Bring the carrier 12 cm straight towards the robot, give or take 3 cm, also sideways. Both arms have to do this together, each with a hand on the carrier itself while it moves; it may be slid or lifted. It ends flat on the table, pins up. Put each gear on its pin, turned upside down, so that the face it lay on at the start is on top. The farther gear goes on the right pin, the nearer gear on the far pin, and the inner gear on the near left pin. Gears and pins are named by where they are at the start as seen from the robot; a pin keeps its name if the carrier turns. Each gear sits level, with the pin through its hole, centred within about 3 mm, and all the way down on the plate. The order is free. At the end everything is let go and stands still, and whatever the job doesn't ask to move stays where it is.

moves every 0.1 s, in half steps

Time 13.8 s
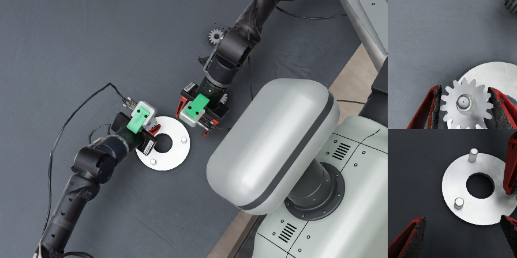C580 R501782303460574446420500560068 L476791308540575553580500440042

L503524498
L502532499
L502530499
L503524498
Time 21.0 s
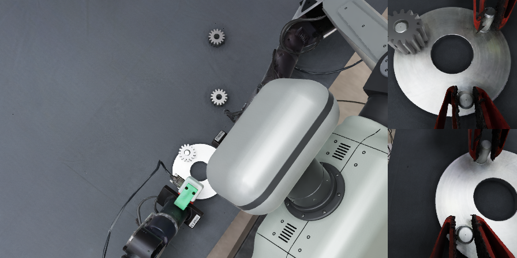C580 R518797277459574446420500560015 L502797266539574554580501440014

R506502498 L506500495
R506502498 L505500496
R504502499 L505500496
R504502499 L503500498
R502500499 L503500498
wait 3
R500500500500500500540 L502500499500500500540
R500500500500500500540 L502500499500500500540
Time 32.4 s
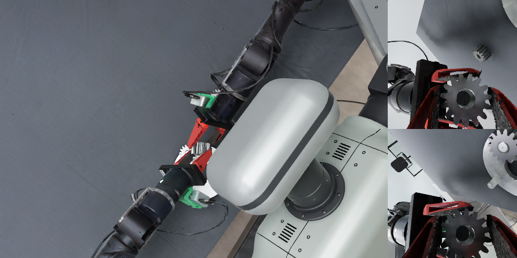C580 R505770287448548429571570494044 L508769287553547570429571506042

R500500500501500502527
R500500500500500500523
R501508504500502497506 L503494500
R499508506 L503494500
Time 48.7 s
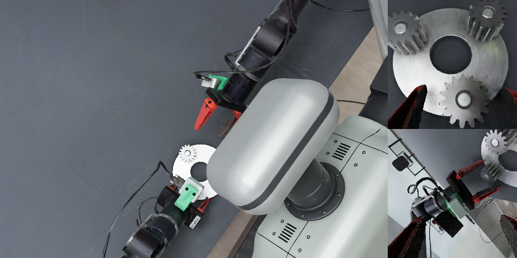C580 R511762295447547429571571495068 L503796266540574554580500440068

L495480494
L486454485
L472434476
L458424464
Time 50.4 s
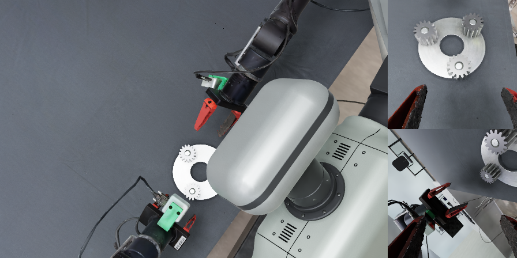C580 R511762295447547429571571495068 L495777255540575553580500440068

hold
hold
hold
hold
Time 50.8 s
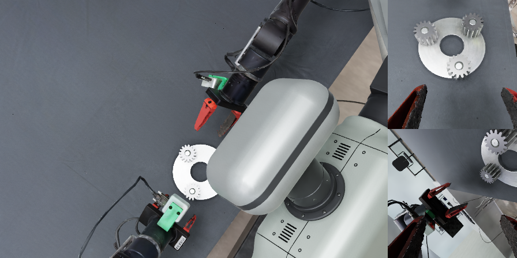C580 R511762295447547429571571495068 L495777255540575553580500440068

hold
hold
hold
hold
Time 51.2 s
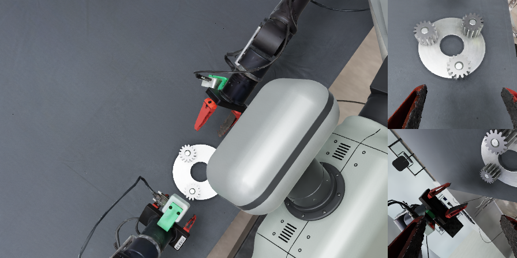C580 R511762295447547429571571495068 L495777255540575553580500440068

done
